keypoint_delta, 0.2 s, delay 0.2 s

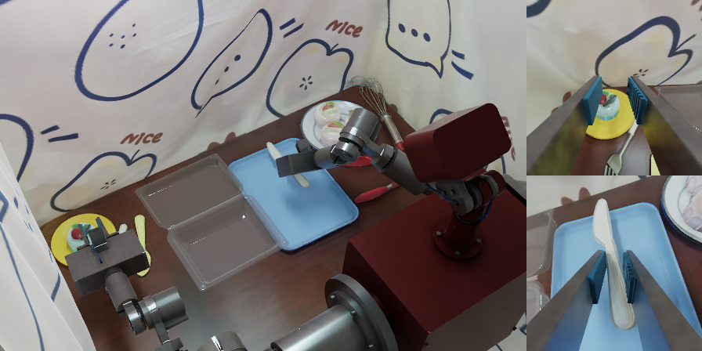R 73 1204 1031, -31 78 54, 93 13 34, 19. L -365 1143 808, -45 25 85, 88 0 47, 30. Camera 1274, 0 77 64, 100 0 0

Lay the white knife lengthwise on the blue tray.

R505511476517491525511492511 L500500500496500498504500502
